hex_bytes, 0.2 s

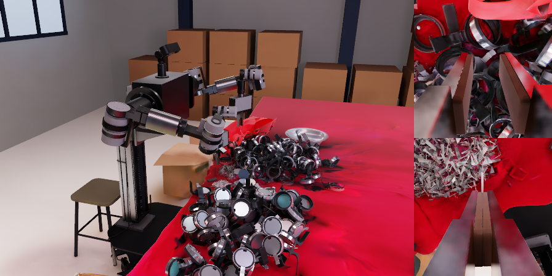R 58 789 1788, 6 99 10, -68 12 -72, 0. L 191 648 2013, 0 100 0, 77 0 64, 17. Camera 856, 0 34 94, 100 0 0

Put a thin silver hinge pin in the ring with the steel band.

7A57948058587F6732FFF800800800800800800C20
